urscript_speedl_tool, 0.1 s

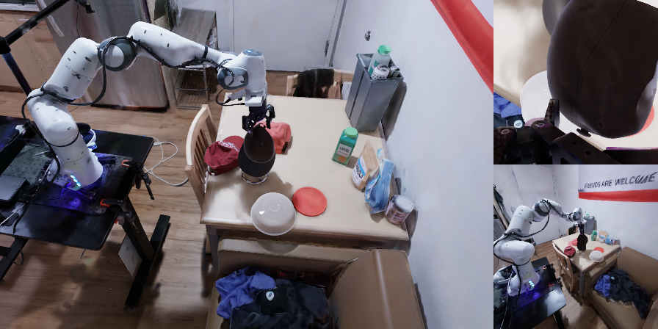R 65 967 976, 11 97 -19, 82 2 58, 88. Camera 1253, 1 77 64, 100 -1 0

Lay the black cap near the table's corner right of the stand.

speedl(in_tool([0.000, 0.000, 0.000, 0.00, 0.00, 0.00]), a=5)
rq_move(12)
